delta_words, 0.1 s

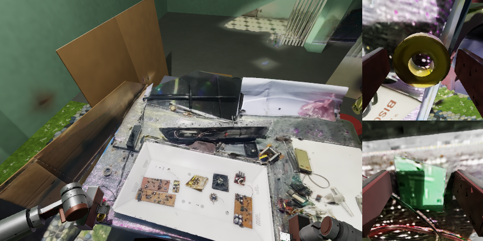R 458 904 133, 1 100 0, 33 -1 95, 54. L -384 901 245, -1 100 1, -2 1 -100, 57. Base. Camera 922, 0 72 70, 100 0 0

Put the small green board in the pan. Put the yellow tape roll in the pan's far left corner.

R down 1 tipaway 0 close 2 L down 1 open 1 B500500500
